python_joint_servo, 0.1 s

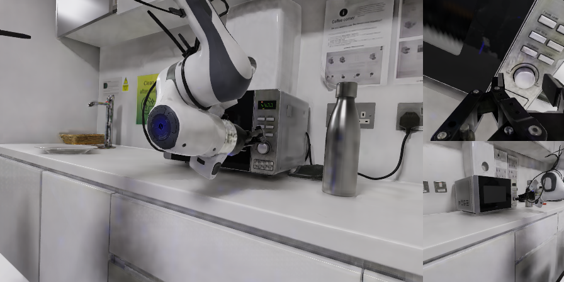R joints -15 1 -7 -147 150 124 -8, 591 -149 101, 99 4 -9, 8 -91 41, 52. Camera -28 -469 131, 80 59 -4, 60 -80 5
arm.servo_j([-0.270, 0.013, -0.115, -2.570, 2.623, 2.164, -0.146])
arm.gripper.move(0.052)

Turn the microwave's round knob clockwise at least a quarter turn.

arm.servo_j([-0.258, 0.105, -0.106, -2.497, 2.721, 2.150, -0.213])
